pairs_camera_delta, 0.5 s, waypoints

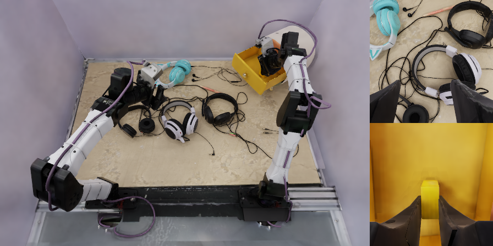R 372 -246 1056, -25 -14 96, 81 -58 13, 20. L -99 -114 858, 63 -36 69, 72 61 -33, 63. Camera 954, 0 -48 -88

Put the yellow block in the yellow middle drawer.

R: position x=+0 y=+9 z=+9 rotation rx=-1.0 ry=+0.8 rz=+0.7 grip=+12 | L: position x=+0 y=+0 z=+0 rotation rx=+0.0 ry=+0.1 rz=+0.0 grip=-1
